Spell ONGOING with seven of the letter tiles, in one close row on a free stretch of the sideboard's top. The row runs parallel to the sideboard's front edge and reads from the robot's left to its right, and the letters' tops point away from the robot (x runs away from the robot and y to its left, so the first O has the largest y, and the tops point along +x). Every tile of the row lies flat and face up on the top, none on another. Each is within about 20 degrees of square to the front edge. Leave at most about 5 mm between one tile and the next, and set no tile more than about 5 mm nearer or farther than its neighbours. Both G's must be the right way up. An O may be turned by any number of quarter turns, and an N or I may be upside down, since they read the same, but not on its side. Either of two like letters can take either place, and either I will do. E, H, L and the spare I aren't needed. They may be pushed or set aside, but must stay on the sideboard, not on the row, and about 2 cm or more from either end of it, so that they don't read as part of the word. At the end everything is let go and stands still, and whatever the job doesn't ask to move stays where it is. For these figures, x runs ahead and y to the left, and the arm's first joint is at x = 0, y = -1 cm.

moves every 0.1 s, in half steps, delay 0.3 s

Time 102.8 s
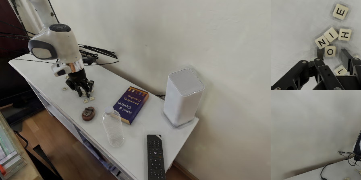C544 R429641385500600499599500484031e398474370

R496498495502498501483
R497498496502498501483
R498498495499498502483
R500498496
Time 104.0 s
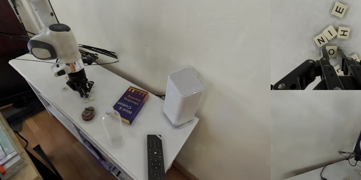C544 R430640384500600499599500485017e398473369

R456472551502452501490
R451482555500450500490
R452490558500450500490
R454494559500448500490
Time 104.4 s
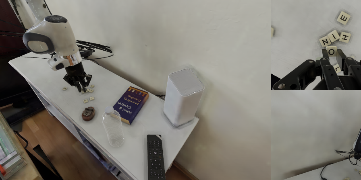C544 R426633389500600500600500502017e390468370

R455496560500448500490
R459500562500448500490
R460502565500450500490
R464506565500450500490
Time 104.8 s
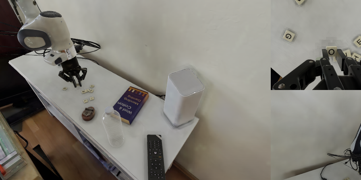C544 R419633397500600499597500524017e385467372

R470512563500450500490
R483512548500464500490
R491522536500464500490
R498530529500458500490
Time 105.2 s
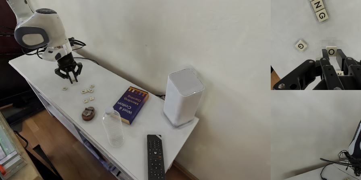C544 R411633405500600499588501548017e380467374

R504534523500452500490
R504536521500450500490
R505536519503466499490
R508536518503480499490
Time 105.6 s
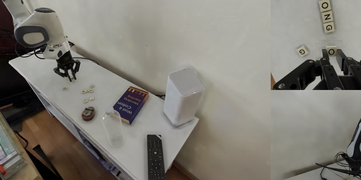C544 R408634409500600499576501565017e378468375

R510530519504490497490
R509526521504494497490
R505524524
R499520527
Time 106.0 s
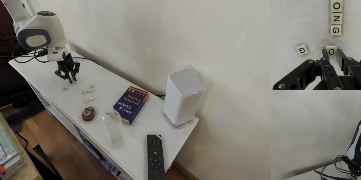C544 R408637409499600498564502577017e380471377

R495518529
R499516527
R503514524
R504512523
